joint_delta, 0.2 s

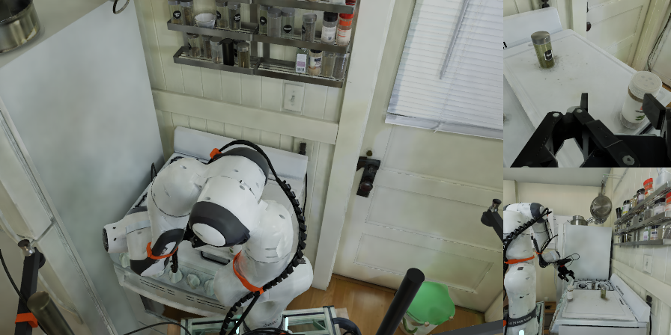R joints 8 -7 54 -149 -44 96 -31, 292 141 195, 41 -82 -41, -89 -45 0, 63. Camera -558 76 1236, 73 -6 -68, -8 -100 0

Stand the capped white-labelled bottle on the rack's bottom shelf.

R520538529502552466561501
